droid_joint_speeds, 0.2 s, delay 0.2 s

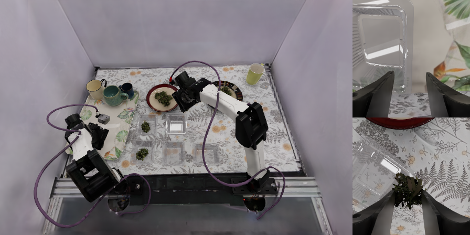R joints 40 117 103 -47 1 3, 367 4 121, 38 29 -88, 60 -80 0, 34. L joints 37 70 41 -41 15 56, 200 435 64, 42 -1 -91, -34 -93 -15, 41. Camera -183 28 944, 51 2 -86, 0 -100 -2

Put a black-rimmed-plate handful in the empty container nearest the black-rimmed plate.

[0.11, 0.10, -0.40, 0.49, 0.02, 0.04, 0.63, 0.01, 0.01, 0.01, 0.00, 0.01, -0.01, 0.58]
